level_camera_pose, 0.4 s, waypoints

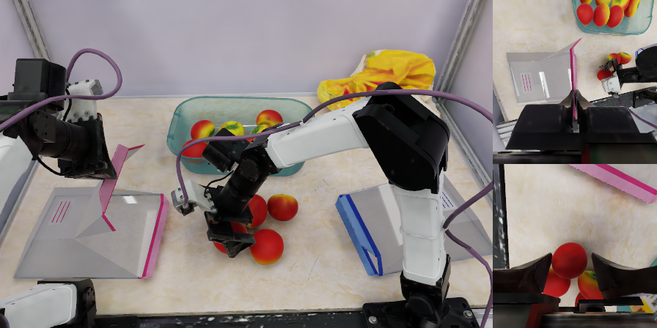R -47 714 526, -48 86 -15, -30 -1 95, 87. L -247 526 528, 24 75 62, 97 -25 -8, 4. Camera 750, 0 69 72, 100 0 0
R488678381452586485470499595087 L438632382524575562597475492004

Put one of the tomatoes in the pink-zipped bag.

R491682381454588486473501596083 L438632382524575561597476492000
